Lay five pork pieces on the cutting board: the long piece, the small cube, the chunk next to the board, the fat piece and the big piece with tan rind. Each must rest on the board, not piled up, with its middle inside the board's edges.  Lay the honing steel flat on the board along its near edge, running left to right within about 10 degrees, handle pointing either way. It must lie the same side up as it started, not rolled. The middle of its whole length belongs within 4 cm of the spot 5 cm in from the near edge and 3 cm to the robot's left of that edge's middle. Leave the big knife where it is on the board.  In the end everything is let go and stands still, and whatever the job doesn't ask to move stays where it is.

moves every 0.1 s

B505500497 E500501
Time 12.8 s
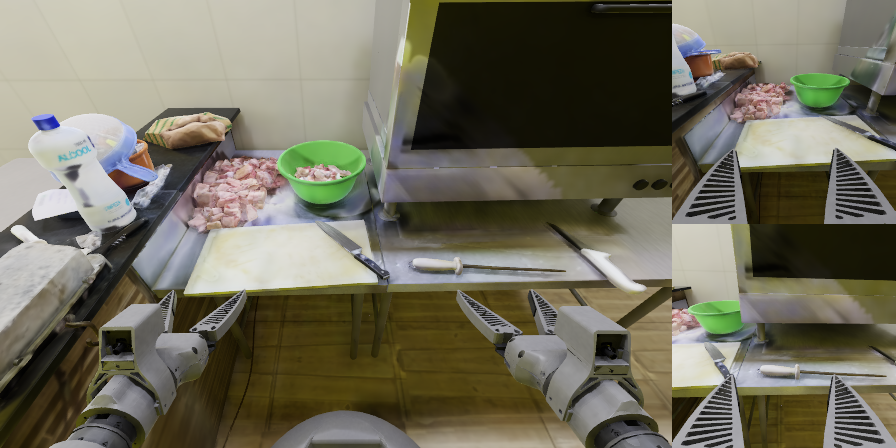C541 R574607327504538593600498496119e552555166 L439610327500537593600501499120e441554166 E500542

B510500498
B515500497
B519500497
B521501497
B522501497
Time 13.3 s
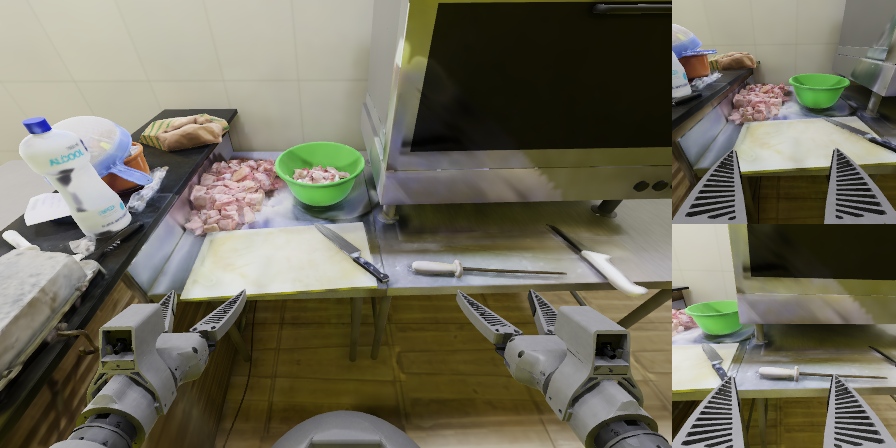C541 R574612328503538593600498497119e553560167 L440614327500537593600501500120e442559166 E500542

B522501497
B522501497
B522501497
B522501497
B522501496
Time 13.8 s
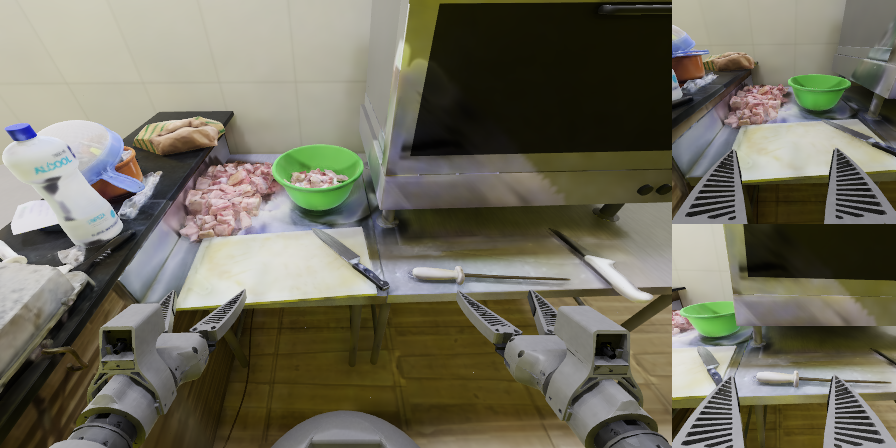C542 R571611326504538593600498496119e549559164 L436614326501537593600501499120e438558164 E500542

B522501496
B522501497
B522501497
B522501497
B522501497
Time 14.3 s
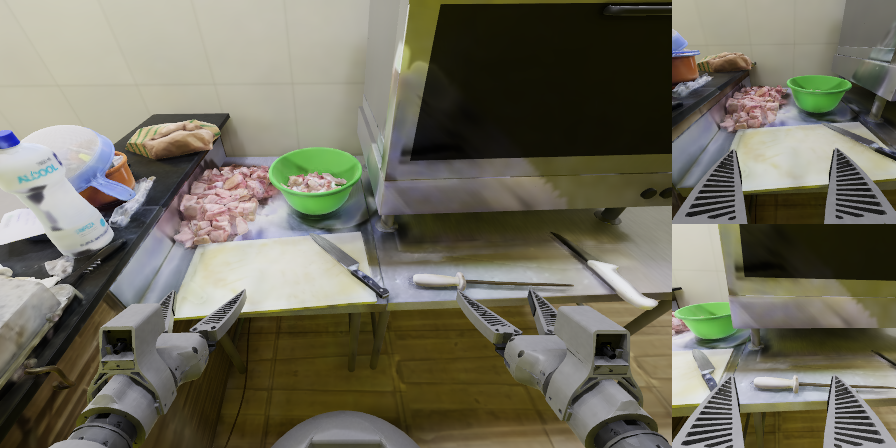C541 R570611324503538593600498497119e549559162 L435613323500537593600501500120e438558161 E500542

B522501497
B522501497
B523501497
B523501497
B523501496
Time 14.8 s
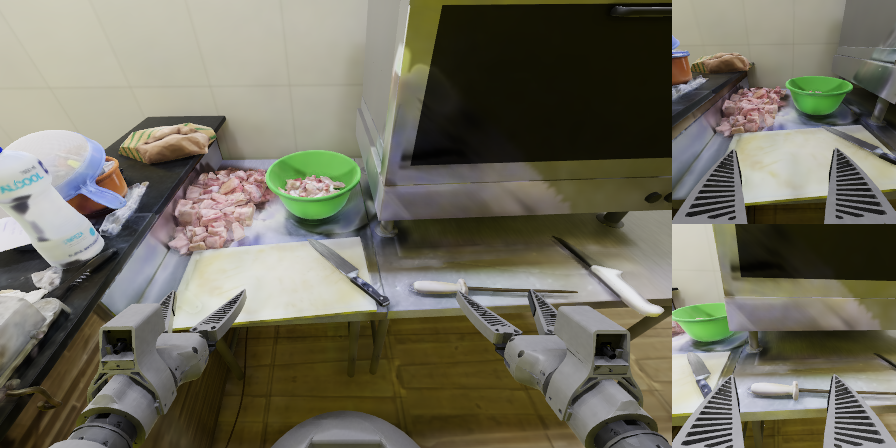C542 R574609326505538593600498495119e550556164 L439611327501537593600501498120e439556165 E500542

B522501496
B522501497
B522501497
B522501497
B522501497
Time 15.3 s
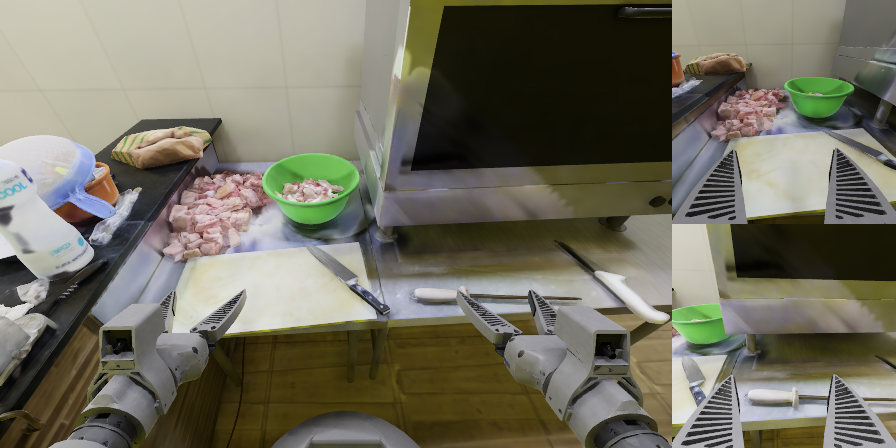C541 R573608327504538593600498496119e550556165 L438610327501537593600501499120e439555166 E500542

B522501497
B522501497
B522501496
B522501496
B522501497
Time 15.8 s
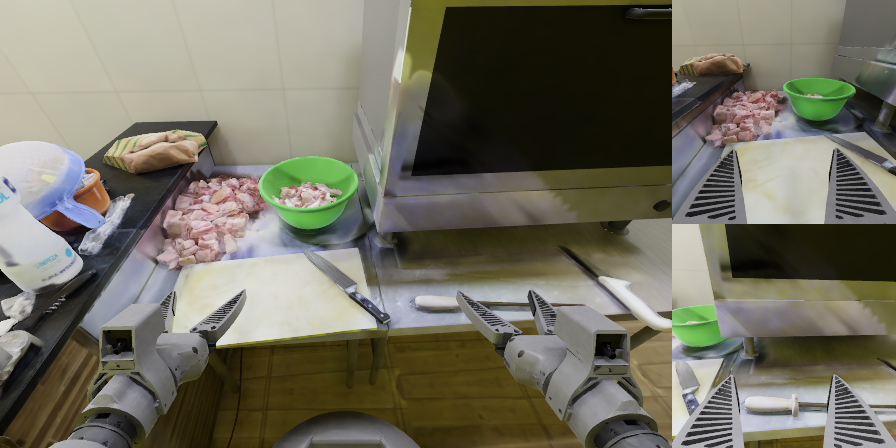C541 R576606326505538592600498495119e552553164 L441608327501537593600501498120e441553165 E500542

B522501497
B522501497
B523501497
B523500496
B523500497
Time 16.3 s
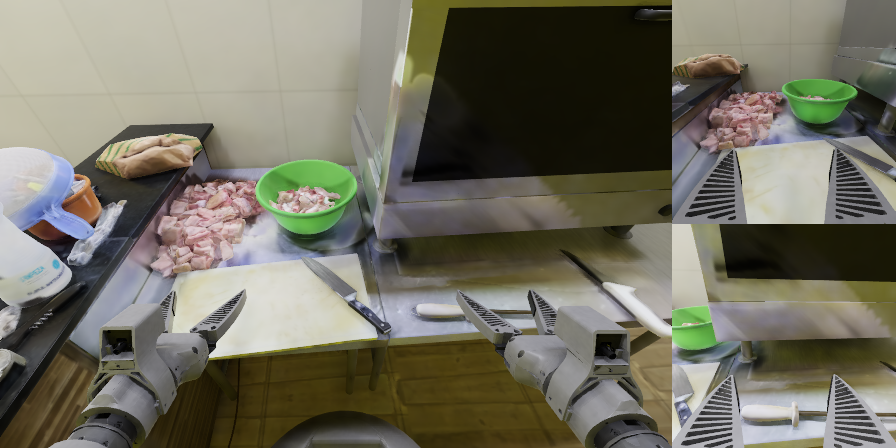C542 R574609326504538593600498496119e551556165 L439611326501537593600501499120e440555165 E500542

B522500497
B522500497
B522500497
B522500497
B522500496
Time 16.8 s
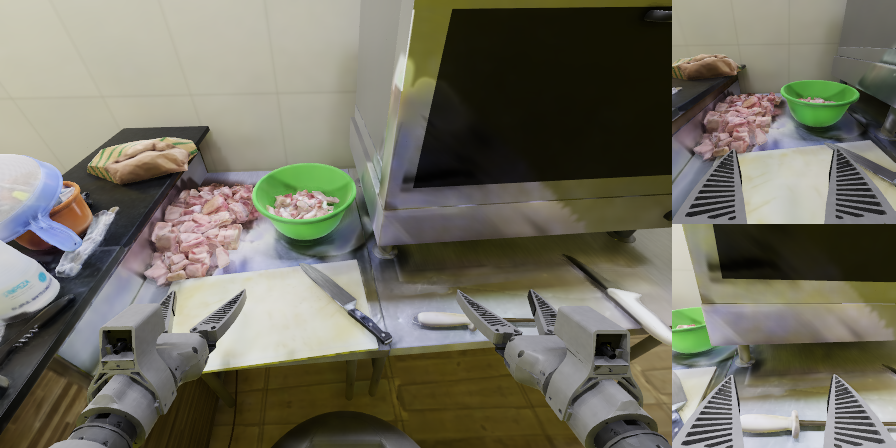C541 R575607325504538593600498496119e553555164 L441610325501537593600501499120e442554164 E500542

B522500497
B522499497
B522499497
B523499497
B523499496
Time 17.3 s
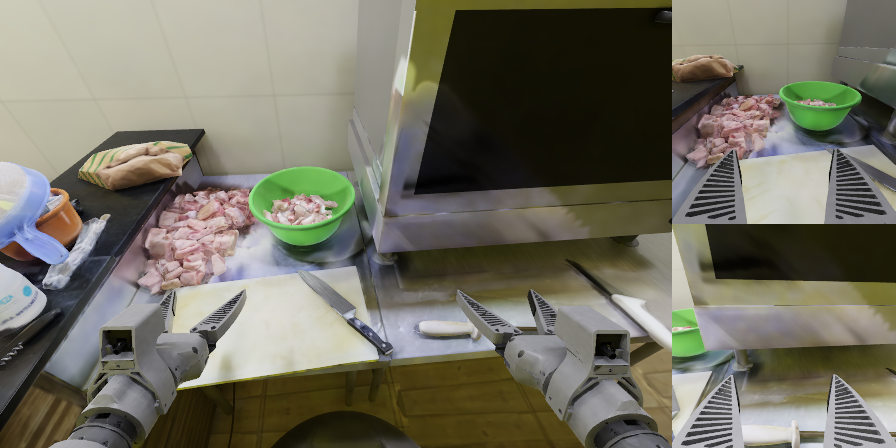C540 R572611331503538593600498498119e552559169 L437614328499537593600501501120e441558167 E500542

B523499496
B523499497
B522499497
B522499497
B522500497
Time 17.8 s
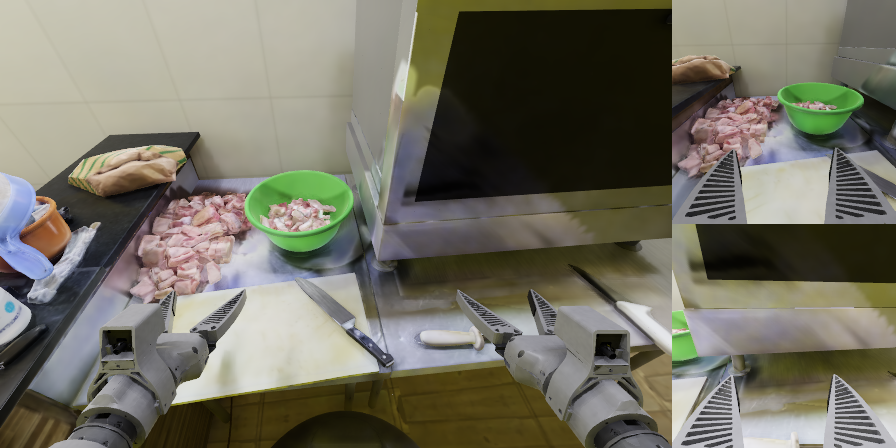C541 R573609326504538593600498497119e551557164 L438611325500537593600501499120e440556164 E500542

B522500497
B522500497
B517499497
B512499498
B508499499
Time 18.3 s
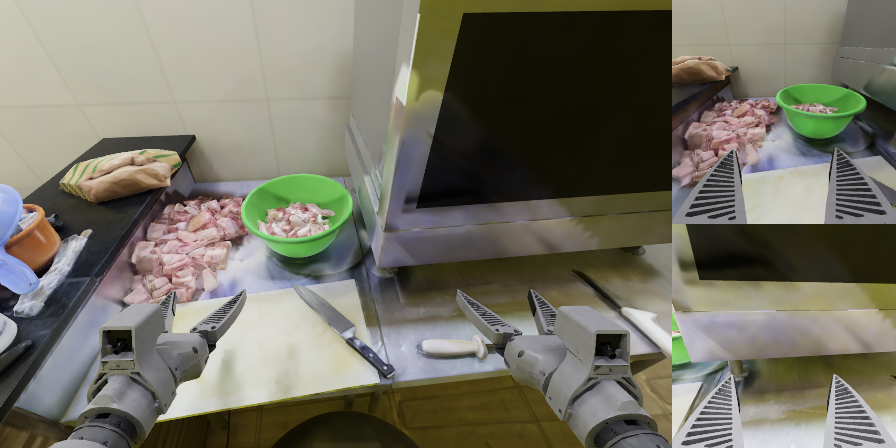C542 R574612325503538593600498498119e555560163 L439614323499537593600501501120e444559161 E500542

hold
hold
hold
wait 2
L494503508494502501500
L489507516488504503500
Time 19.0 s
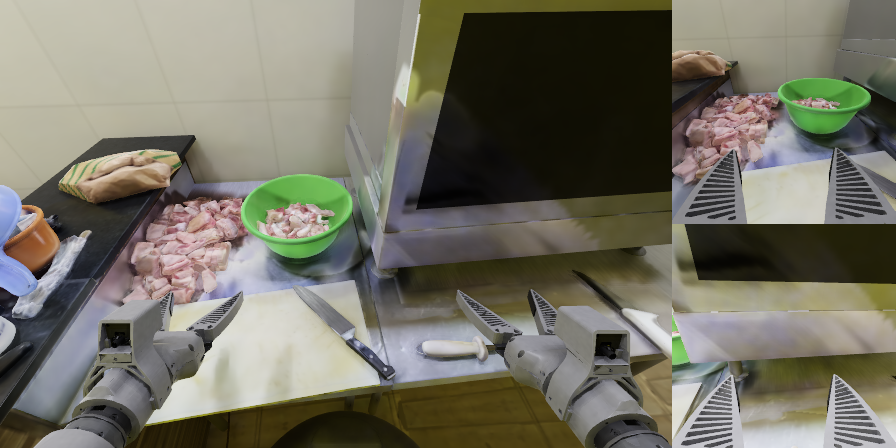C542 R574612325502538593600498498119e555560163 L437617324499543590600503500120e441564165 E500542

L488504526485506504500
L487504531484506504500
L484504534486507505500e430566599
L488498527488505504500e419527581
L481500528485506507500e385482596
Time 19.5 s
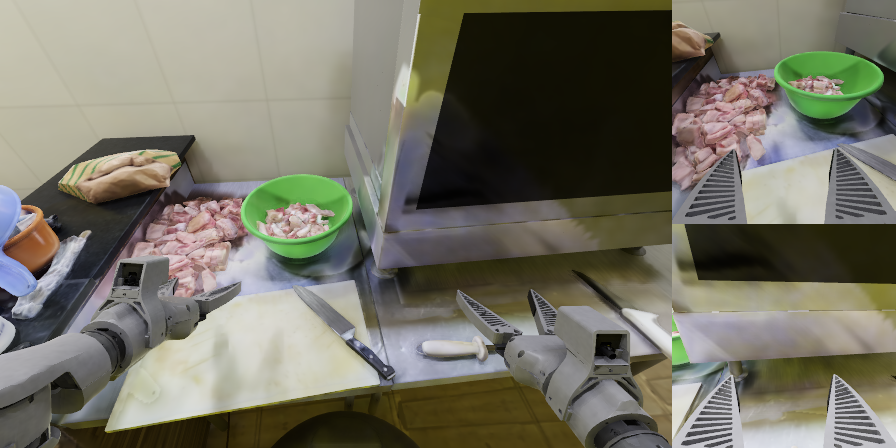C542 R574612325502538593600498498119e555560163 L433621333504560580600504492120e421586191 E500542

L477504528479507508500e374447609
L468506532474509510500e369413625
L459505534469510513500e375381637
L449502537466509515500e393352645
L442499536466501515460e419334640
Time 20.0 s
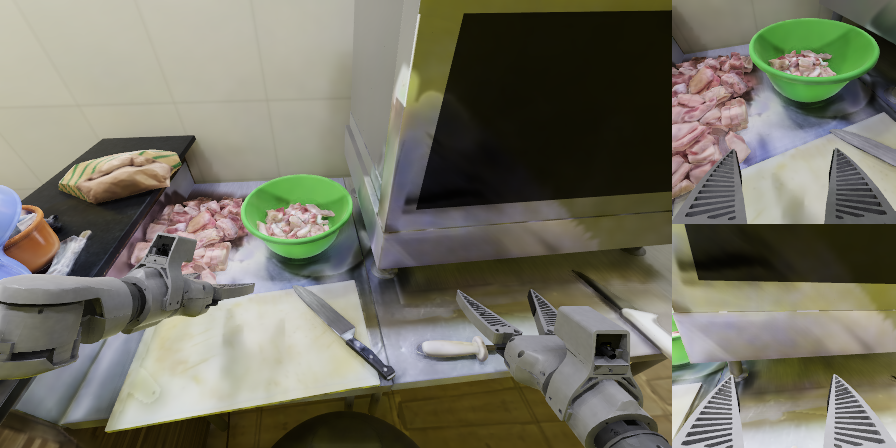C542 R574612325502538593600498498119e555560163 L437629341515575564597501476110e392571218 E500542

L437490531474496515460e448354609
L436484525482492514460e473383574
L444488524485489512477e495388564
L464496523490485509486e505428556
L478498523494482506500
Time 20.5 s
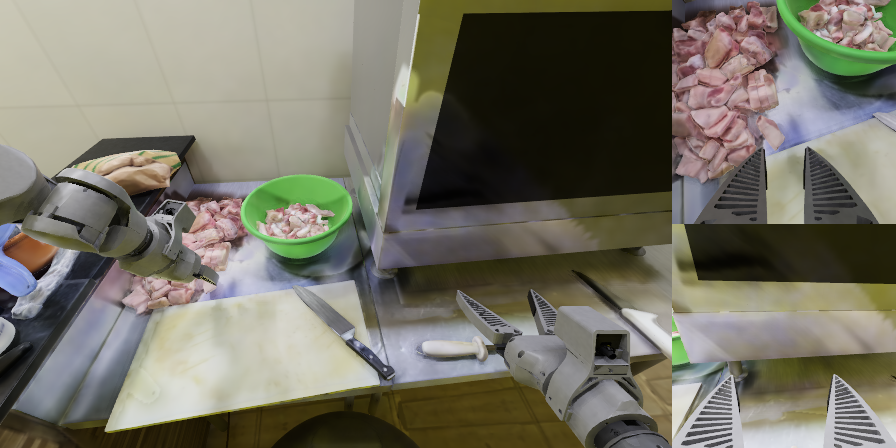C542 R574612325502538593600498498119e555560163 L421633345498592540599508485051e381531250 E500542

L487494527497482499500e503487536
L491488527500486498500e501489526
L492483525502490499500e501490516
L495479523504495500500
L498487513503499500500
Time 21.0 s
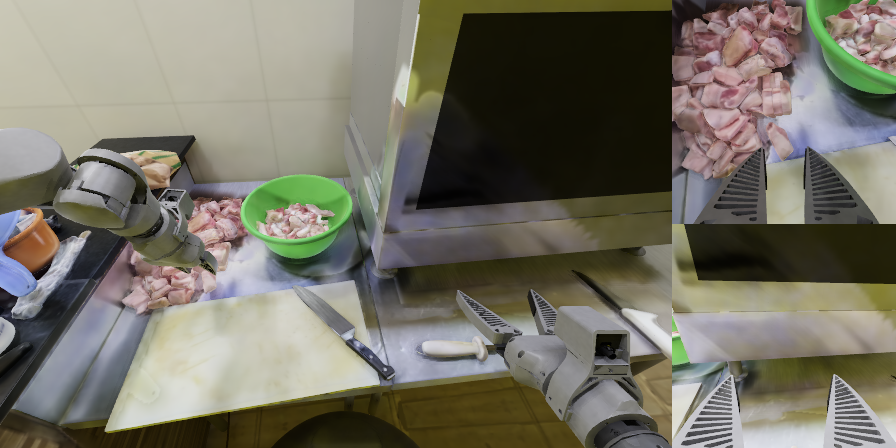C542 R574612325502538593600498498119e555560163 L419631351494592538600507498052e382528258 E500542

L499496503
hold
hold
hold
L499506502497496498500
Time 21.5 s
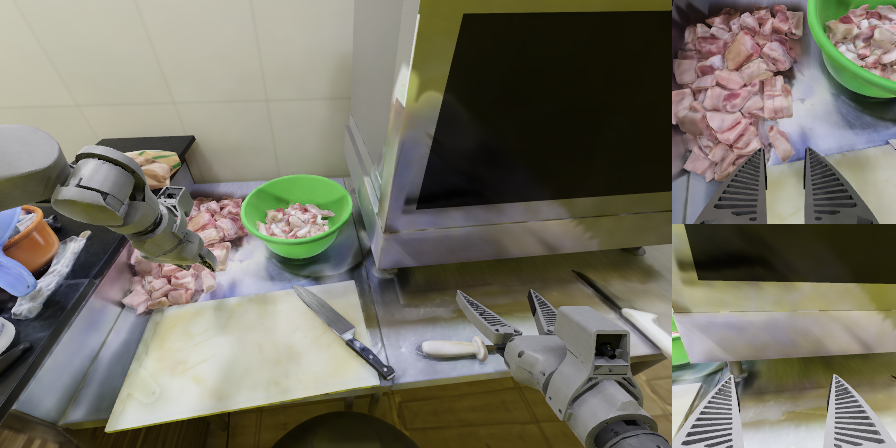C542 R574612325502538593600498498119e555560163 L418633350494593536600507499052e382528258 E500542

L499506502497496498500
L501488514502498499500e500491507
L501489511e500493503
L501489510
L501494505
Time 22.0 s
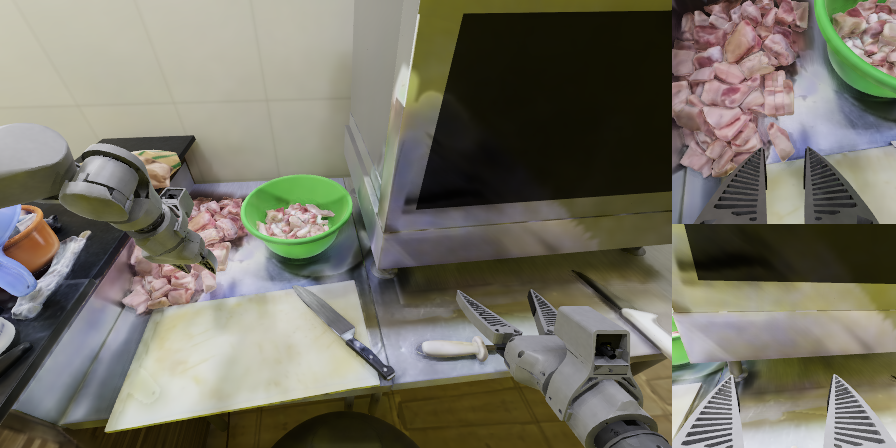C542 R574612325502538593600498498119e555560163 L418632352494593535600506502052e382526261 E500542

L501498502
L501502498
hold
L500498501
hold
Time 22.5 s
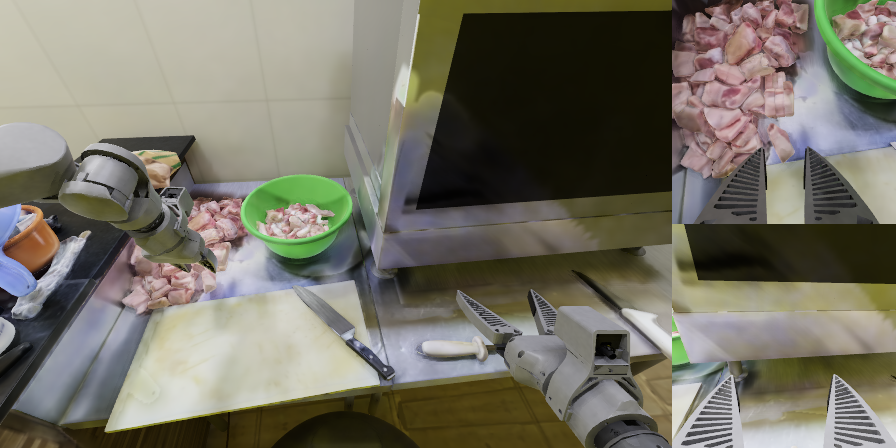C542 R574612325502538593600498498119e555560163 L418632352494593535600506502052e382527261 E500542

hold
hold
hold
L500503505499504502500
L499506509498507503500
L498505511499506503500
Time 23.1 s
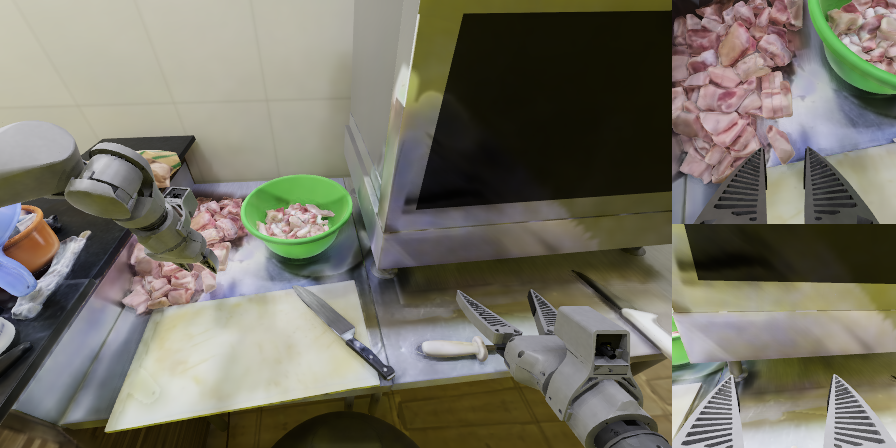C542 R574612325502538593600498498119e555560163 L418633354494594534600507496052e382529264 E500542

L498504510499505503500
L499504508499505503500
L499501509500505503500
L498502507500504502500
L497503506499504502500
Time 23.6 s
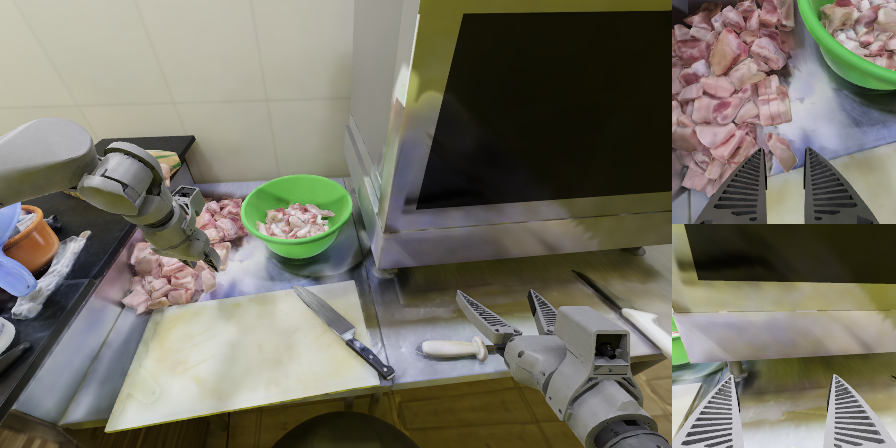C542 R574612325502538593600498498119e555560163 L417635357493594532599511489052e384531268 E500542

L498503506499504502500
L499503507499504502500
L499502504e502495506
L499500503e500493503
L498492508
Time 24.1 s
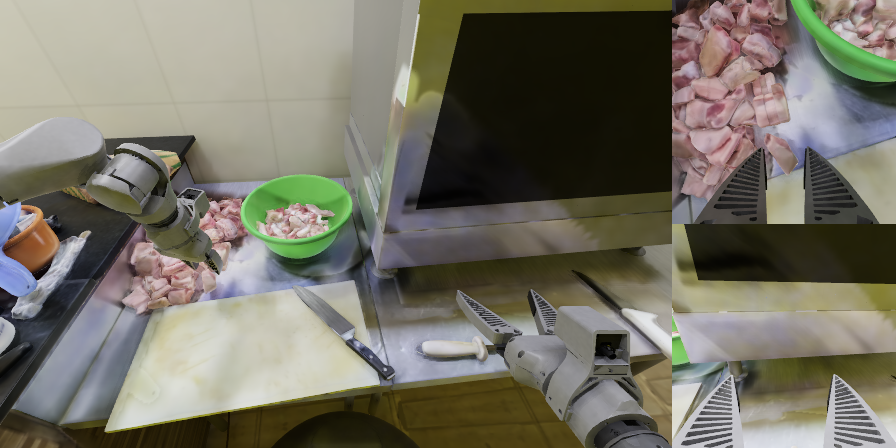C542 R574612325502538593600498498119e555560163 L418637357493595530598512484052e384531271 E500542

L498495506
L498499502
L498499502
L498500501
hold
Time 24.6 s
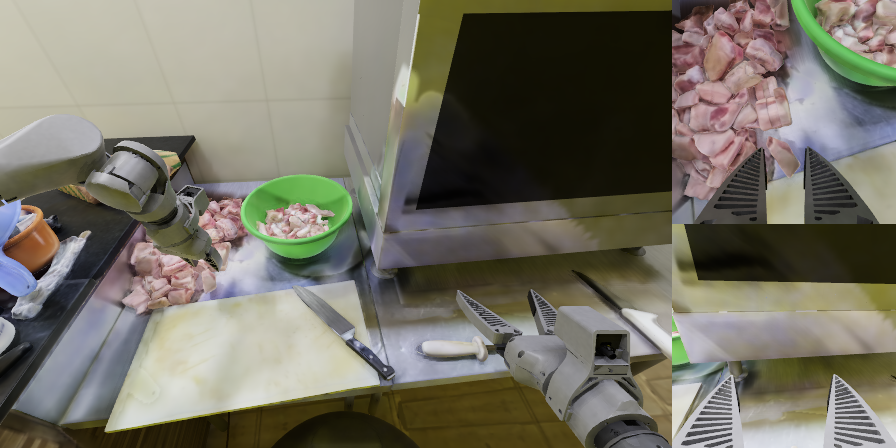C542 R574612325502538593600498498119e555560163 L417636358493595531598513484052e384530271 E500542

hold
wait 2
Le500486502
Le501473505
L499484513504499500500e502465505
L500479519506499500500e503464506
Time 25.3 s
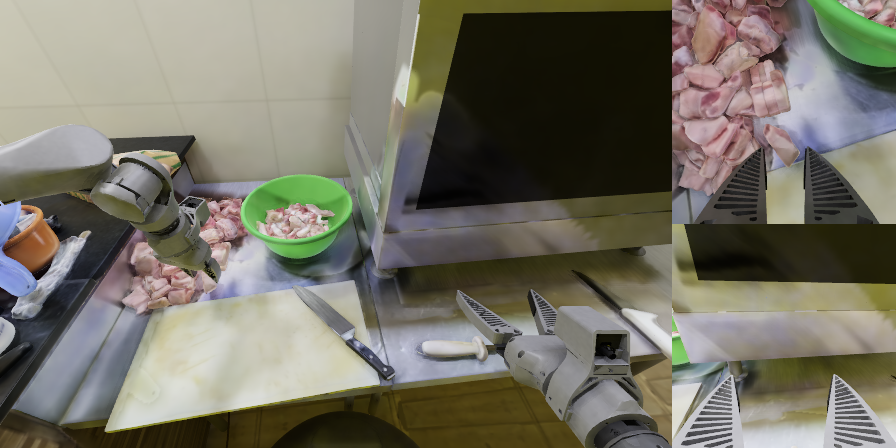C542 R574612325502538593600498498119e555560163 L417641354492596527598513483052e385525273 E500542

L502480519506500499500e505460506
L504483518505500498500e509455508
L502485516505499498500e513447511
L500484516505499499500e518440513
L496483516505499499500e518442511
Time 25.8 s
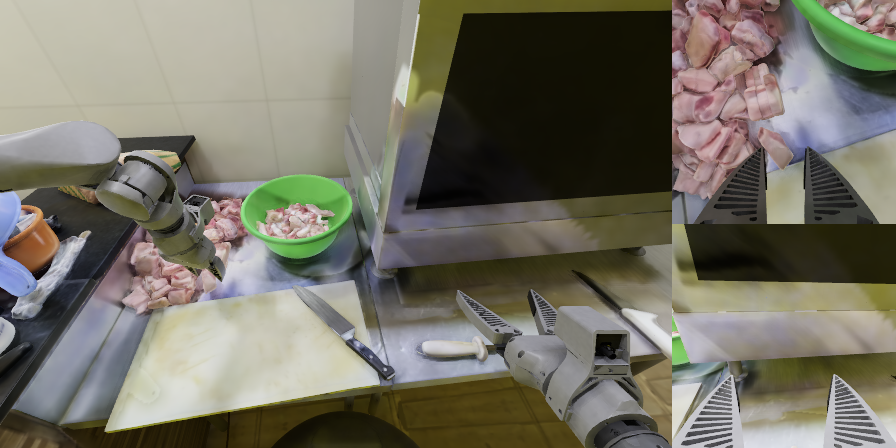C542 R574612325502538593600498498119e555560163 L420641354493596527598512482052e387516277 E500542

L491482516506498500500e515448506
L487481516506498500500e512455502
L485481515506498501500e509463498
L485480516506498501500
L489481516506498500500
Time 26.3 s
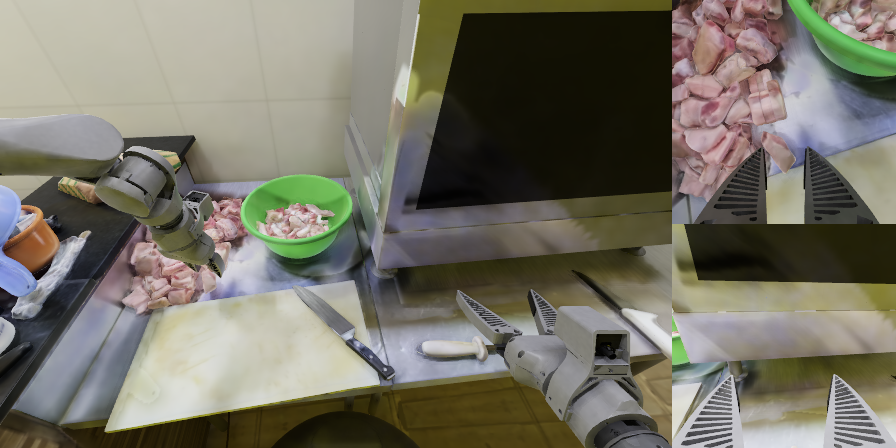C542 R574612325502538593600498498119e555560163 L419638357492595529598513483052e391507280 E500542

L493489509504498499500e501487495
L494494505503498499500e501488496
L496490508503499499500
L496492506503499498500
L496494504503498498500
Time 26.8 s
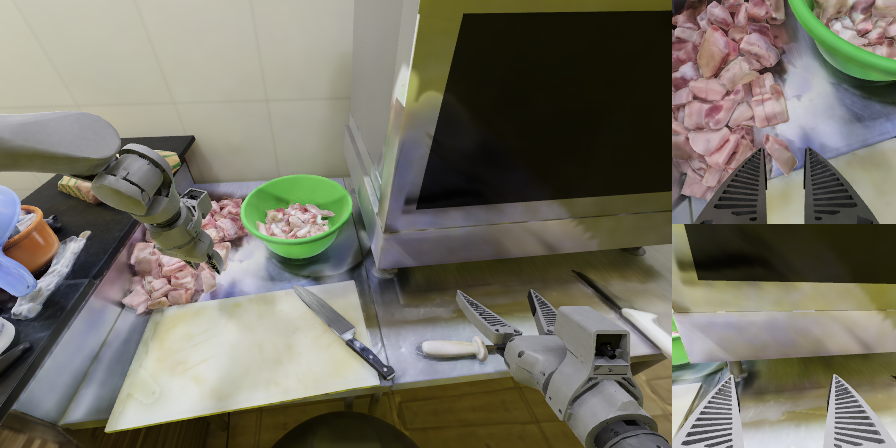C542 R574612325502538593600498498119e555560163 L418638357493595530598513483052e391505280 E500542

L496493505
L497495502
L498498501
hold
hold
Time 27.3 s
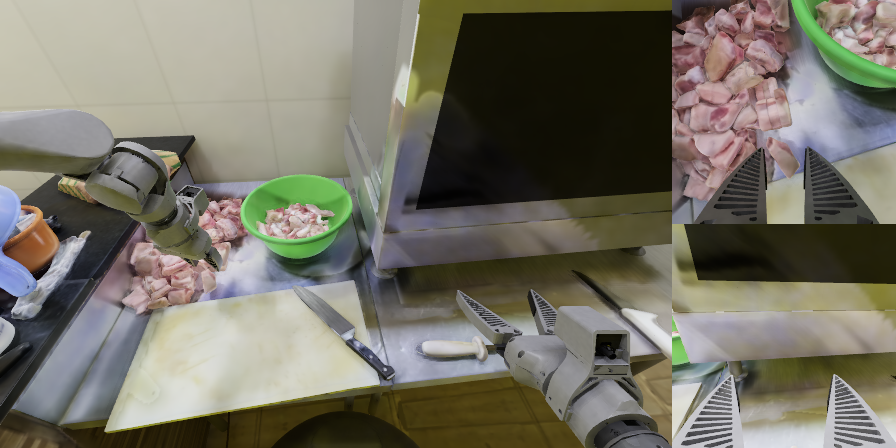C542 R574612325502538593600498498119e555560163 L417636359493595532598512485052e391504278 E500542

hold
hold
hold
L499501498498495501500
L498502497497489501500
L498503497496485502500
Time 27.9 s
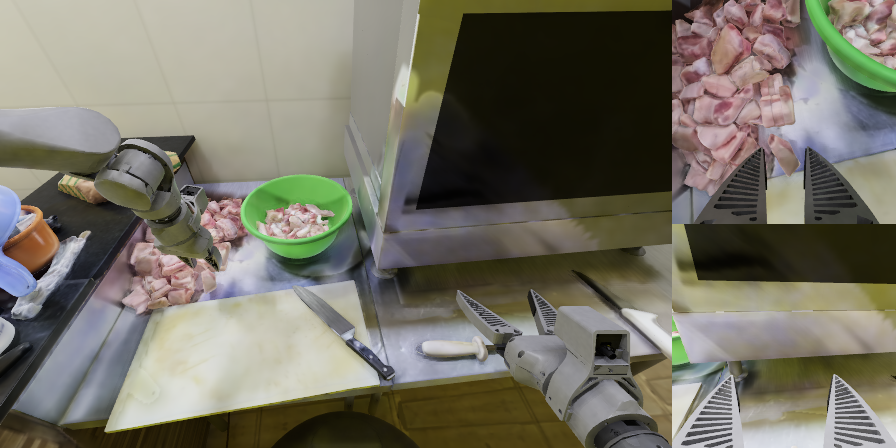C542 R574612325502538593600498498119e555560163 L417636358490595530599513492052e392503280 E500542

L498504496496483502500
L499505496496482502500e522488524
L499505495496482502500e525486524
L497499501497483503500
L498500500496482502500
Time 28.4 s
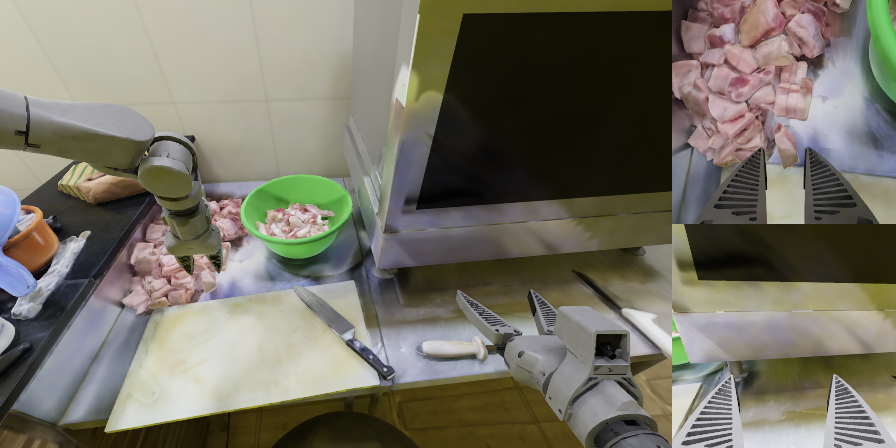C542 R574612325502538593600498498119e555560163 L417638356480596517596516525052e402499291 E500542

L498504496495482502500e525494521
L498505494495482502500e526494520
L499501499498490502500
hold
L500501498
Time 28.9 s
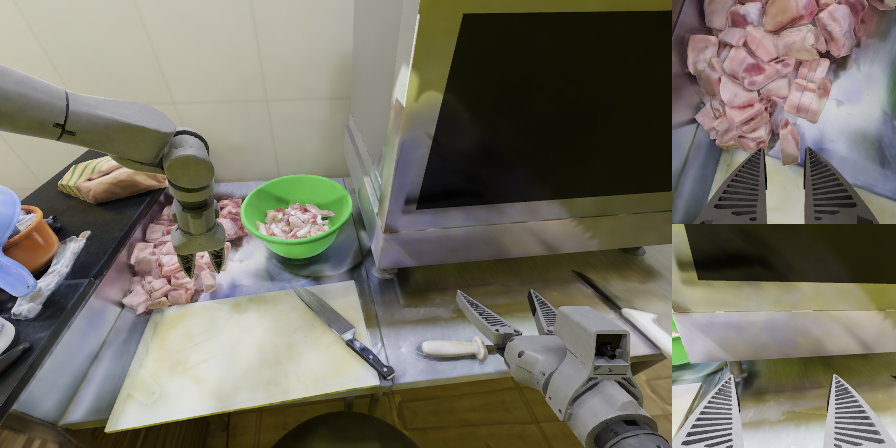C542 R574612325502538593600498498119e555560163 L416639355475597509589519542052e409498297 E500542

L500501498
L501501498
L501500498
hold
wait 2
L500511501500501500500
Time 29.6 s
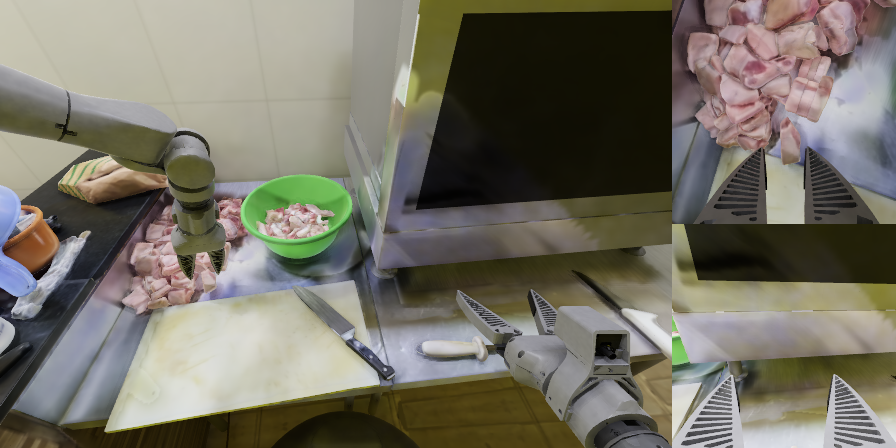C542 R574612325502538593600498498119e555560163 L416640354475597508589519542052e409499298 E500542

L498523503
L497528504500502500500
L497526505
L498522504
L498520503
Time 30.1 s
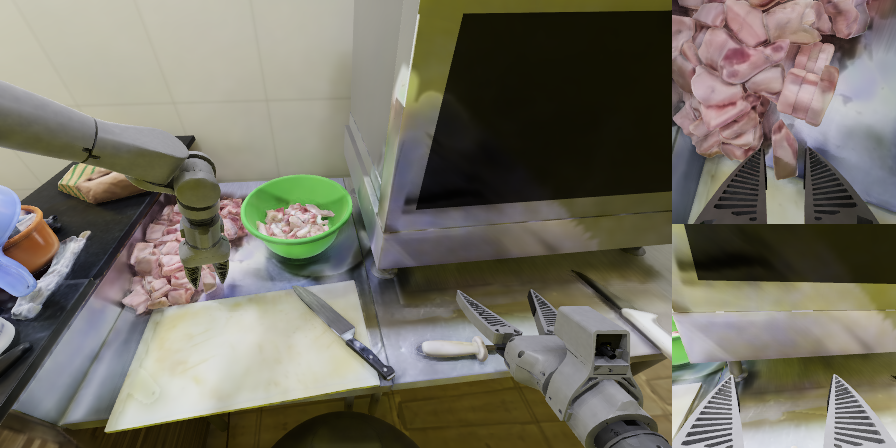C542 R574612325502538593600498498119e555560163 L416651355476597507589519541052e412505302 E500542

L498511503
L499504502
L499500503501501500460
L499500503501501500460
L499500502501500501467e504497502
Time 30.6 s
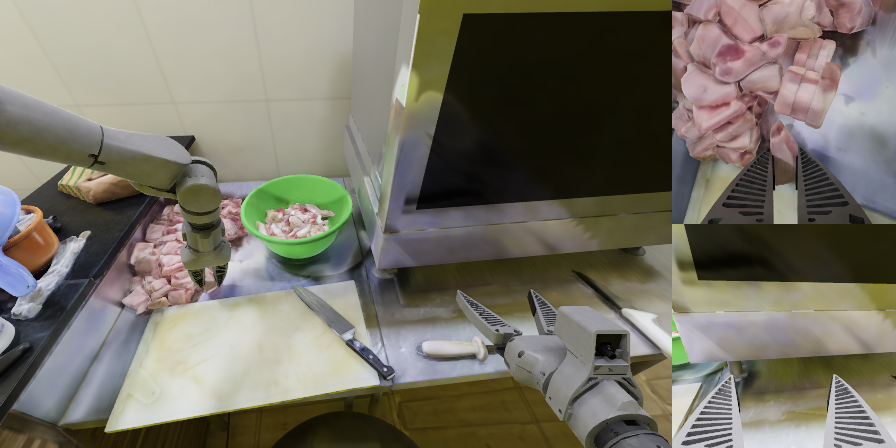C542 R574612325502538593600498498119e555560163 L415653356476597508590519540029e412506303 E500542

L499500502501500501472e504497502
L499500502501500500472
L499500501500500500472
L502491497
L504481494
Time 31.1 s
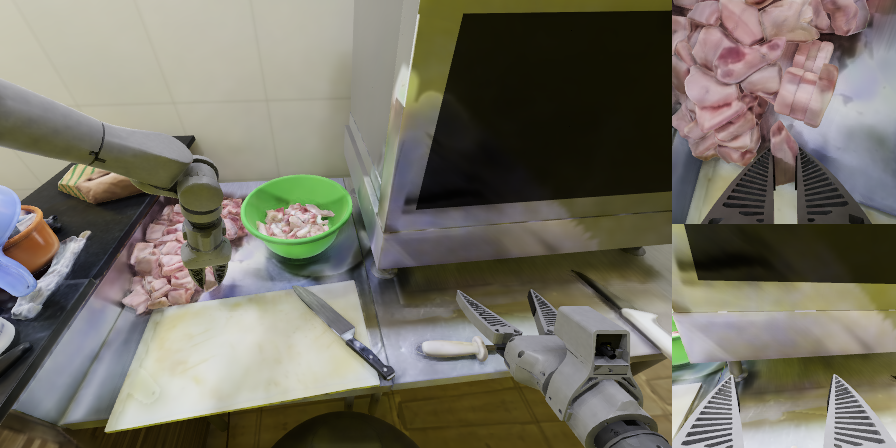C542 R574612325502538593600498498119e555560163 L416652356475597508590520540028e413505303 E500542

L506472492
L507468492
L505479496
L501491500
hold
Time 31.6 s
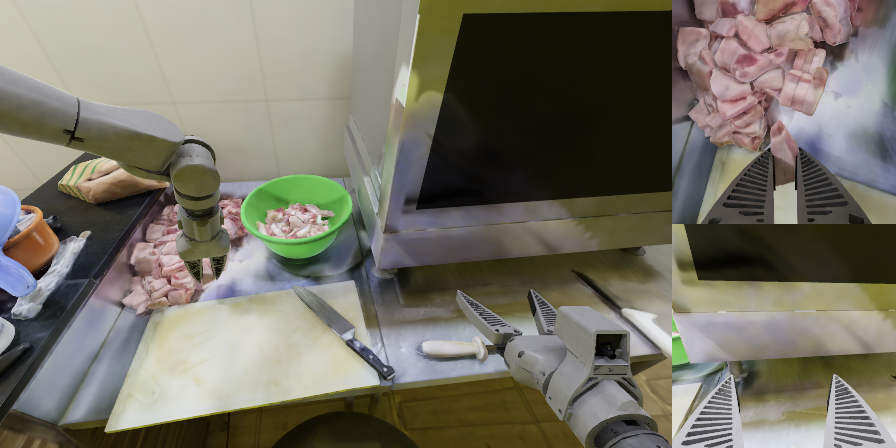C542 R574612325502538593600498498119e555560163 L418642353475597508590520540028e411498299 E500542

hold
L499500498
L499500498
hold
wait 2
L515500496501503499490
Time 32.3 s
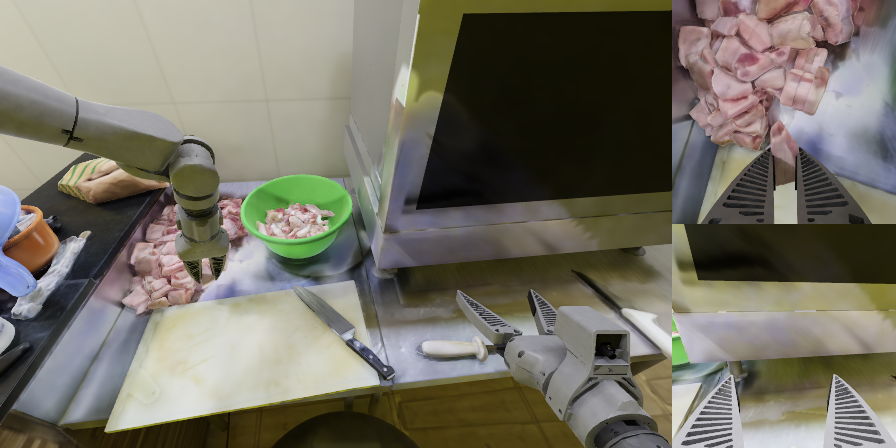C542 R574612325502538593600498498119e555560163 L419642352476597508590519540028e411498299 E500542

L529499492501506498490
L524499495501505498490
L525498498501505498490
L532498496501507498490e513491504
L535498494501508498490e515490505
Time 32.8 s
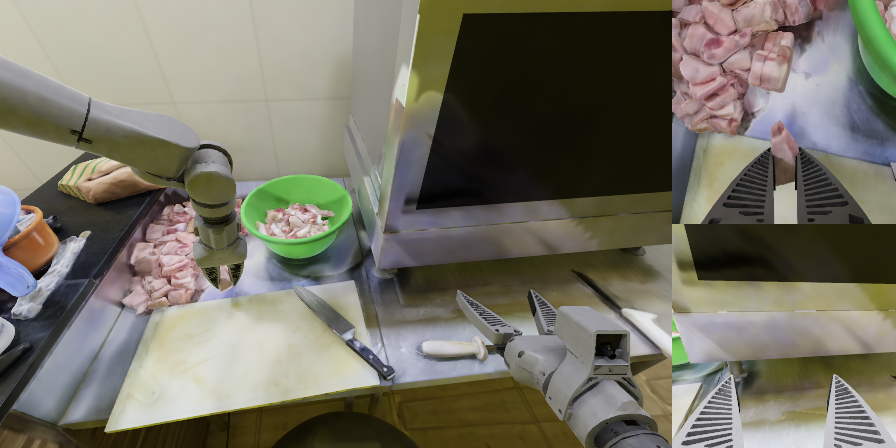C542 R574612325502538593600498498119e555560163 L432642348480597511594516531028e413496299 E500542

L535497493501507498490
L537498493502507497490
L537499493501507497490
L536499493501507498490
L537500492501508498490
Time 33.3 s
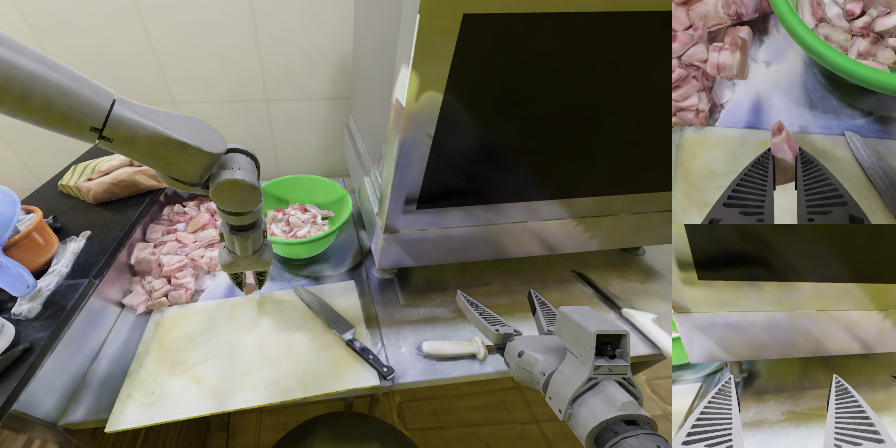C542 R574612325502538593600498498119e555560163 L449641345485598515597512521028e418494302 E500542

L535501490501507498490
L530510492501506498490
L527518493500505498490
L516524496500504499490
L507525499
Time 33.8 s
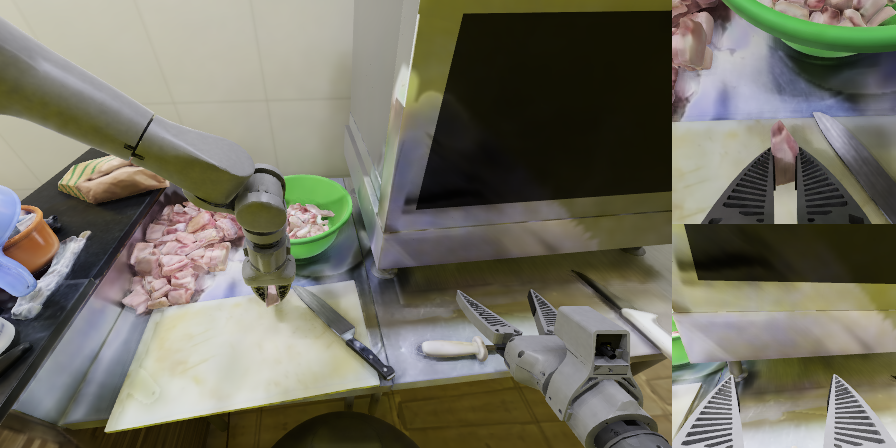C542 R574612325502538593600498498119e555560163 L461647342488598516599509514028e423497306 E500542

L502516500
L502507500
L502502503501501499520
L501501503501501499520
L501500502500500500518
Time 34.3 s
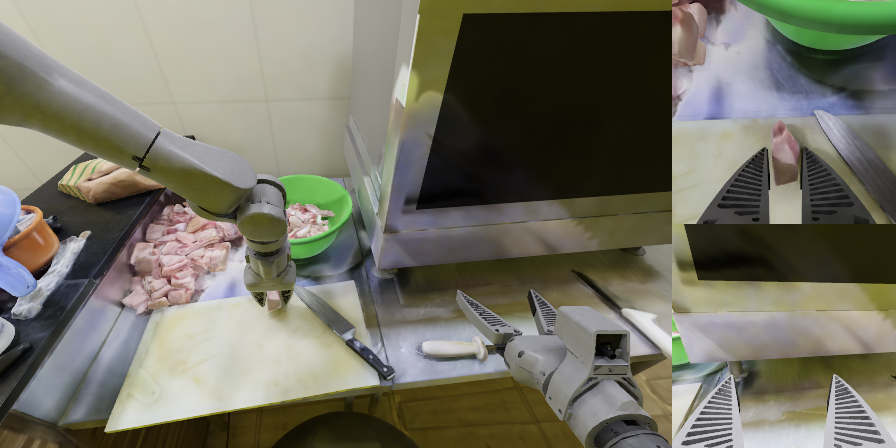C542 R574612325502538593600498498119e555560163 L461650341489598516599509514044e424500307 E500542

L502500502
hold
hold
hold
L500482497
L501463494
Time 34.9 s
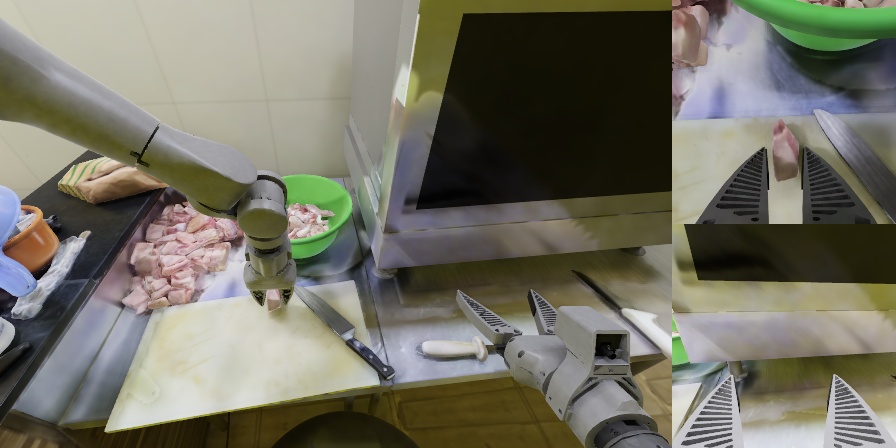C542 R574612325502538593600498498119e555560163 L461646340488598515599510513046e423498306 E500542

L487467499501496499524
L472482504501492499524
L466491503499490499514
L466494504499490499500
L464498505500489499500
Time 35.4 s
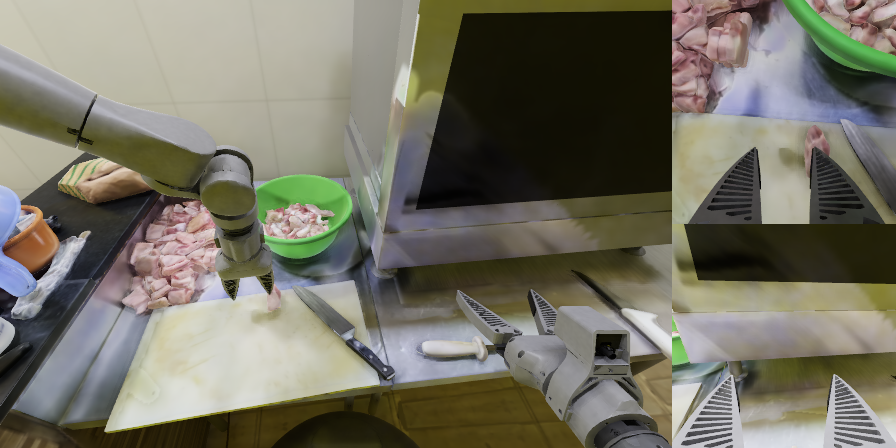C542 R574612325502538593600498498119e555560163 L449640340488598513597509524069e414493299 E500542

L463500505500489499500
L476499505500493499500
L476499506500493499500
L469500505500491499500
L463500505500490499500
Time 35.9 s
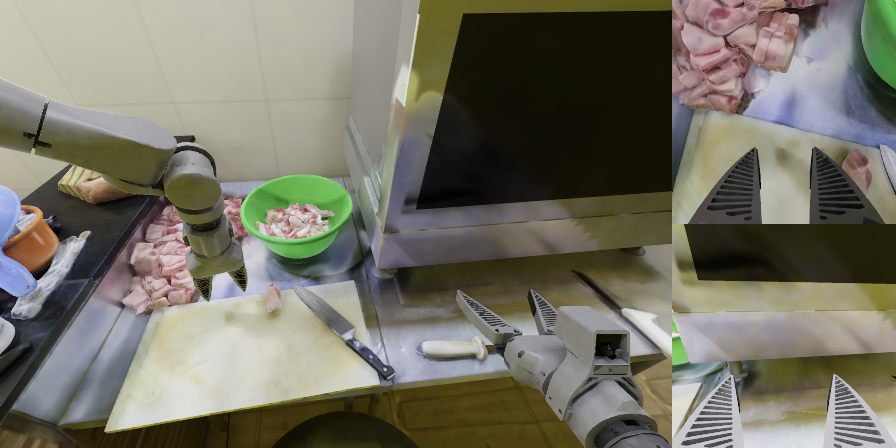C542 R574612325503538593600498498119e555560163 L434640341487599510592508539069e406494293 E500542

L477499505500493499500
L477499506500493499500
L470500504499491499500
L466501504499490499500
L476500504500493499500e486509489
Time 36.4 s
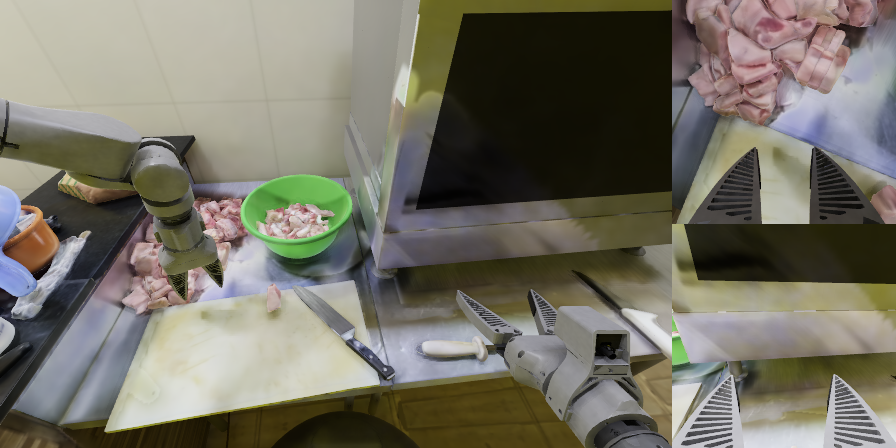C542 R574612325503538593600498498119e555560163 L419641343487599507585508551069e401496289 E500542

L480500503500494499500e486510489
L480502502500495499500
L481502501500496500500
L484501501500496500500
L487500503500497500500
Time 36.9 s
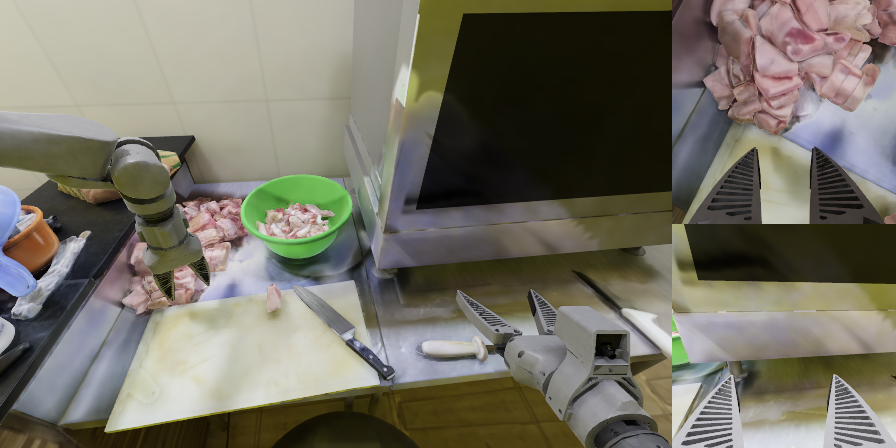C542 R574612325503538593600498498119e555560163 L411641344488599505581507559069e397500285 E500542

L489499502500497500500
L492500500
L493500500
L493500501500498500500
L493500501e495505497
